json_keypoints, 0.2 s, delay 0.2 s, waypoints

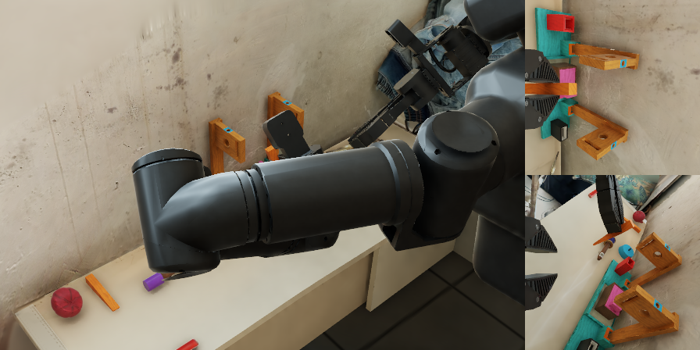R 361 -46 171, 26 73 -64, 65 -62 -44, 25. L 406 118 172, 80 -31 -52, -19 -95 26, 14. Camera -318 775 904, 60 -51 -61, -65 -76 0
{"right": {"points": [330.0, -133.1, 248.0, 346.3, -31.9, 181.5, 375.7, -60.0, 161.4]}, "left": {"points": [309.8, 154.5, 234.2, 402.6, 101.8, 176.7, 409.0, 133.9, 167.8]}}

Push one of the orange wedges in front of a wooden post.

{"right": {"points": [329.3, -131.7, 248.7, 344.8, -30.0, 182.7, 374.7, -58.3, 162.2]}, "left": {"points": [299.4, 153.8, 171.7, 409.2, 130.5, 128.0, 410.8, 150.3, 126.1]}}
